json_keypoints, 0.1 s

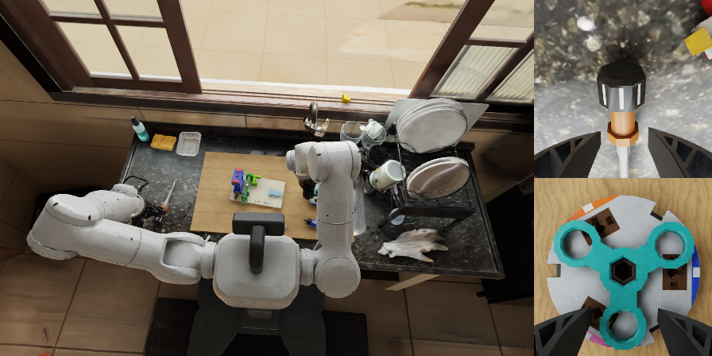R 384 -186 52, -2 -26 -97, -100 4 0, 47. L 244 431 77, 26 -5 -96, 15 99 -1, 44. Camera -178 -25 1209, 47 2 -88, 6 -100 1
{"right": {"points": [385.8, -154.6, 168.3, 417.5, -187.2, 52.3, 350.4, -184.3, 52.6]}, "left": {"points": [213.0, 437.3, 192.3, 249.2, 462.8, 76.3, 239.6, 399.6, 77.0]}}

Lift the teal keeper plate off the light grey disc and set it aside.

{"right": {"points": [385.9, -154.1, 168.0, 396.0, -185.8, 52.2, 373.6, -184.9, 52.1]}, "left": {"points": [213.1, 437.1, 192.4, 249.3, 463.0, 76.4, 239.6, 399.3, 77.0]}}
